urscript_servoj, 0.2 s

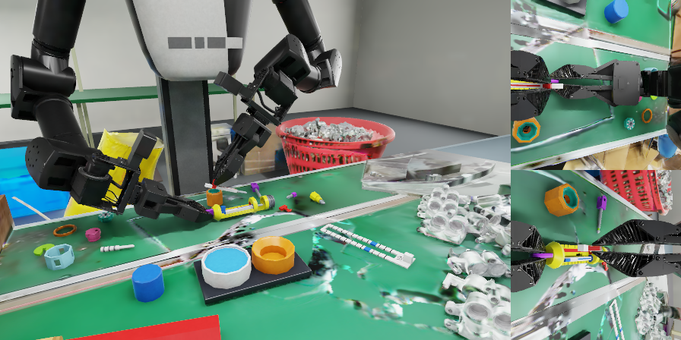R joints 19 -23 13 -89 12 -18 65, 203 -54 20, 1 87 -50, 100 -2 -2, 6. L joints 3 36 -48 -135 -23 54 -56, 197 -23 100, -4 -62 -78, -100 2 3, 5. Camera 835 -222 366, -85 39 -34, 42 91 -2
servoj([0.3229, -0.4051, 0.2294, -1.5572, 0.2085, -0.3146, 1.1371]) # right
rq_move(238) # right
servoj([0.0493, 0.6224, -0.8348, -2.3536, -0.3985, 0.9339, -0.9701]) # left
rq_move(242) # left

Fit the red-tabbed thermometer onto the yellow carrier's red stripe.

rq_move(255) # right
servoj([0.0528, 0.6142, -0.8373, -2.3142, -0.3959, 0.8990, -0.9501]) # left
rq_move(255) # left
